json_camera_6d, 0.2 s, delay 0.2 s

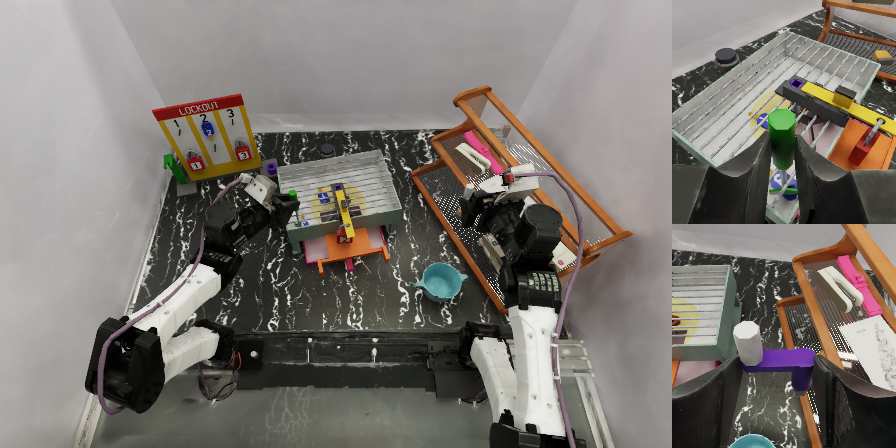R 304 -57 797, -17 -75 64, 98 -15 8, 57. L -105 -58 890, 68 -62 39, 73 57 -38, 18. Camera 962, -2 -51 -86
{"right": {"position": [0.304, -0.057, 0.797], "rotation": [-0.039, -0.643, -0.765, 0.985, -0.155, 0.080], "gripper": 0.057}, "left": {"position": [-0.105, -0.058, 0.890], "rotation": [-0.014, -0.547, -0.837, 0.732, 0.565, -0.381], "gripper": 0.018}}

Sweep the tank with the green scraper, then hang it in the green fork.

{"right": {"position": [0.304, -0.057, 0.797], "rotation": [-0.039, -0.644, -0.764, 0.985, -0.155, 0.080], "gripper": 0.016}, "left": {"position": [-0.100, -0.056, 0.872], "rotation": [-0.015, -0.501, -0.865, 0.385, 0.796, -0.467], "gripper": 0.000}}
